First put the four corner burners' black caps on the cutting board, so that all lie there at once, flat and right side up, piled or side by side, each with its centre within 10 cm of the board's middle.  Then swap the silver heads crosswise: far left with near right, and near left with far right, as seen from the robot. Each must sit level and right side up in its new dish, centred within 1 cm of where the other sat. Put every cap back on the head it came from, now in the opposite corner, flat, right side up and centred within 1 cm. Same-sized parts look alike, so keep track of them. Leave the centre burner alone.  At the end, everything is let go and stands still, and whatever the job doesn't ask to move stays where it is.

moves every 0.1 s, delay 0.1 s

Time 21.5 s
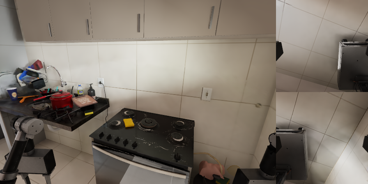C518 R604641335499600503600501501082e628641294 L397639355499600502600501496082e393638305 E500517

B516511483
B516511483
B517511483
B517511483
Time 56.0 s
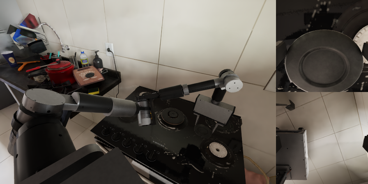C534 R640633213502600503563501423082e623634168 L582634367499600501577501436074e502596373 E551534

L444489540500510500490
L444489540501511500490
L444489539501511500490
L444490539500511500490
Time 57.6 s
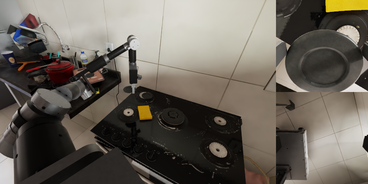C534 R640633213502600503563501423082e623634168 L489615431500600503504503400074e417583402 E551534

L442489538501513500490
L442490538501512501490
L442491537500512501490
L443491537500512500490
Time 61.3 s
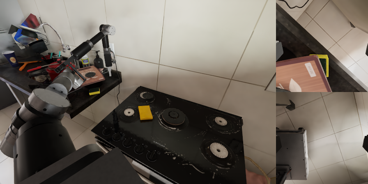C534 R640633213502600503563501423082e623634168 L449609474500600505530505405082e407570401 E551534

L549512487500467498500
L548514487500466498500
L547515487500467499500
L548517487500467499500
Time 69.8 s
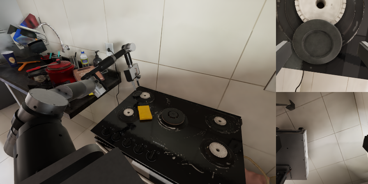C534 R640633213502600503563501423082e623634168 L498637467528595485463496407065e434584404 E551534

L502501501502507497500e500499500
L501500501501505498500e500499500
Le501498500
Le500499500
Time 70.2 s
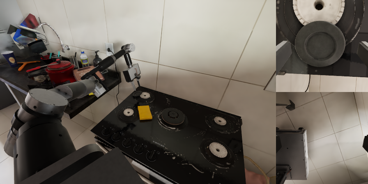C534 R640633213502600503563501423082e623634168 L498638468529594484453500412065e434583404 E551534

hold
hold
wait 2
L504508500502500498517
L508517500504500496517
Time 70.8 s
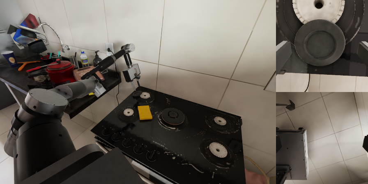C534 R640633213502600503563501423082e623634168 L499638468530594485453501412071e433584404 E551534

L506518499503499497505
L503514498
L501507498
L500502499
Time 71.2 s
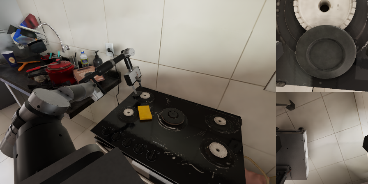C534 R640633213502600503563501423082e623634168 L502644468534594489454506412082e430589402 E551534

hold
hold
L502506499
L503513498
L503514498
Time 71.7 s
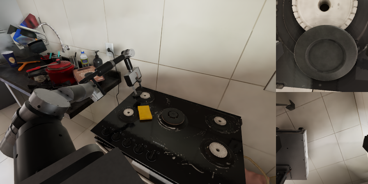C534 R640633213502600503563501423082e623634168 L502645468534593489454506412082e430589402 E551534

L503512498
L503509498
L502507499
L501503500500501500482
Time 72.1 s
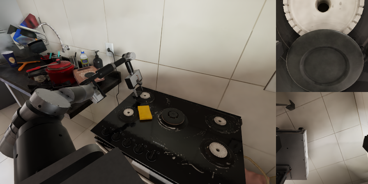C534 R640633213502600503563501423082e623634168 L504650467534593489454506411082e431592401 E551534

L500501500500500500482
L500500500500500500490
L500500500500500500491
L500500500500500500491
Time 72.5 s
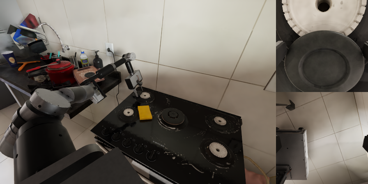C534 R640633213502600503563501423082e623634168 L504651467534593488454506412074e431592401 E551534

hold
L500496500
L500491500
L499480500
L498471501
L485461505501500502490
L473454507502501503490
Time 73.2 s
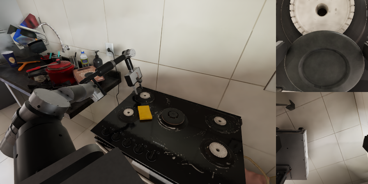C534 R640633213502600503563501423082e623634168 L502643466533594488453505412074e430588402 E551534

L459454511503501504490
L450458513503501505490
L446461513503501505490
L445463514504501506490
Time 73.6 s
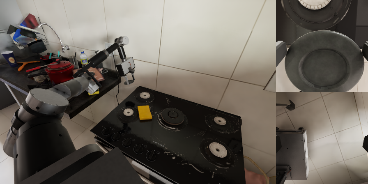C534 R640633213502600503563501423082e623634168 L487626470527596490451505413074e424579404 E551534

L442466514504501507490
L441469514504501507490
L439475514504501506490
L437479514504501506490
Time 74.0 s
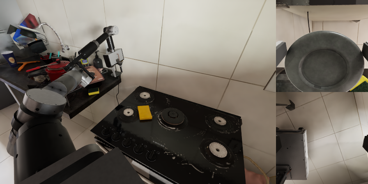C534 R640633213502600503563501423082e623634168 L460611476517598496448505415074e415568404 E551534

L435486515504501507490
L434491515504501507490
L434496514503501506490
L434498514503500505490
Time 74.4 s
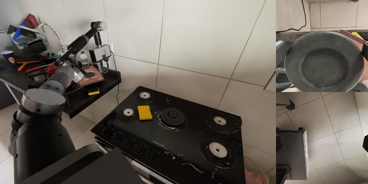C534 R640633213502600503563501423082e623634168 L433607483507600501445505416074e407561402 E551534

L443505512502500504490
L452510509
L471517506
L486522503500500501490
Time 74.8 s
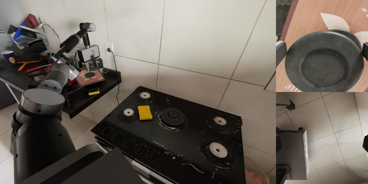C534 R640633213502600503563501423082e623634168 L412609488503600503444504417073e403557401 E551534

L493520500
L497515499
L498510500
L499508500
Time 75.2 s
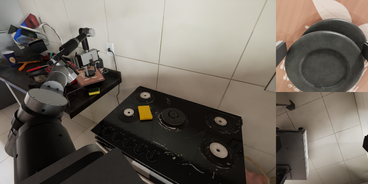C534 R640633213502600503563501423082e623634168 L408616488502600504445504417073e401560400 E551534

L500505500500500500514
L499502500500500500509
hold
hold
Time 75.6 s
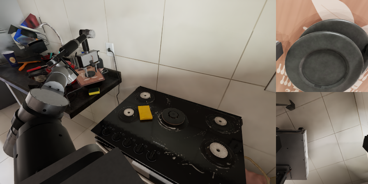C534 R640633213502600503563501423082e623634168 L408619489502600504445504417082e400561400 E551534

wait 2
L500494500
L500488500
L504479499
L507473499
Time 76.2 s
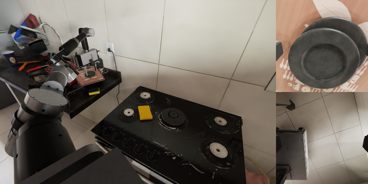C534 R640633213502600503563501423082e623634168 L408616489502600504445504417082e401560400 E551534

L522475496501499500500
L536480492
L548490488500499500500
L557495486499498500500
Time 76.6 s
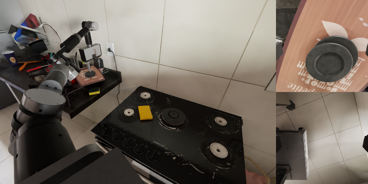C534 R640633213502600503563501423082e623634168 L419606486501600504447504416082e402559400 E551534

L561501485499498500500
L563504485
L562509484500498500500
L562512485499497501500
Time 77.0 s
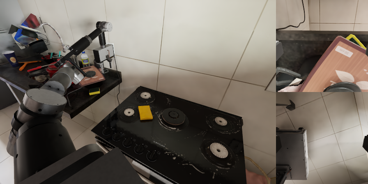C534 R640633213502600503563501423082e623634168 L444606479502600504450504414082e409564402 E551534

L561517485499498501500e533520507
L562519485499498500500
L560523485499497499500
L559526485499497500500
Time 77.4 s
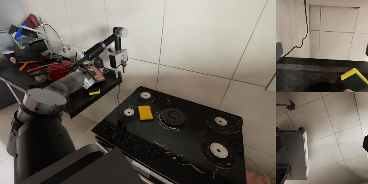C534 R640633213502600503563501423082e623634168 L470614473501600502454502411082e422572405 E551534

L558527485
L558529485499498500500
L556530485
L556530484499498500500
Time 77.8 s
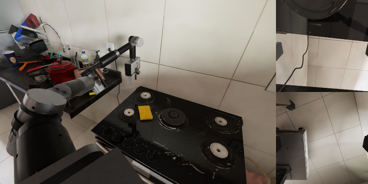C534 R640633213502600503563501423082e623634168 L494626466500600501458501409082e436579405 E551534

L551530486
L547530487
L532528491
L520525494
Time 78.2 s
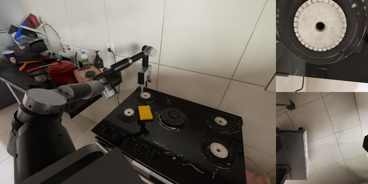C534 R640633213502600503563501423082e623634168 L514638461501600500459501409082e449585403 E551534

L508519497
L502514498
L500507500
hold
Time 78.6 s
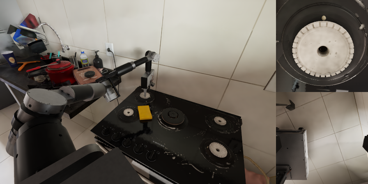C534 R640633213502600503563501423082e623634168 L517645460501600500459501409082e452588402 E551534

hold
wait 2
L501506500
L503512500
L502513499
